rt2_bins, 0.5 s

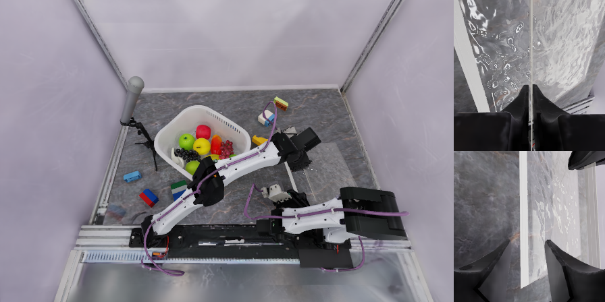R 145 -229 54, 88 -29 -38, 10 -66 74, 37. L 250 -253 96, 32 -43 -84, 15 -86 49, 2. Camera -112 15 853, 50 3 -87, 1 -100 -3

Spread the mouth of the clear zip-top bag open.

0 128 128 128 128 128 128 146 128 128 128 128 128 128 255
